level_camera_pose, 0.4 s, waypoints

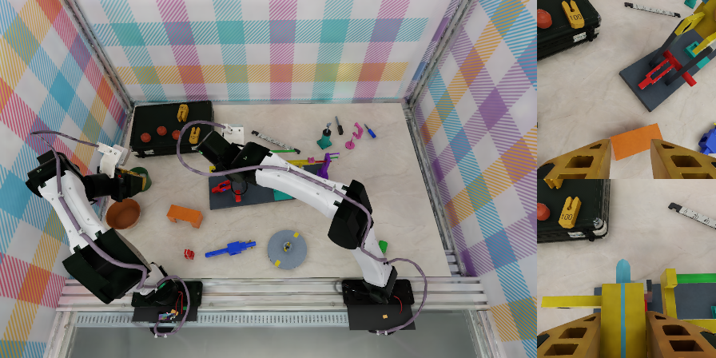R -118 746 503, -19 72 67, 98 14 12, 24. L -357 721 417, 54 64 54, 82 -27 -51, 24. Camera 960, -1 87 50, 100 1 0
R470686376481572567598514512024 L411680354554564554582473449024

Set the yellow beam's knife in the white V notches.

R471687376481571568598514514000 L411680354554565554582474450024
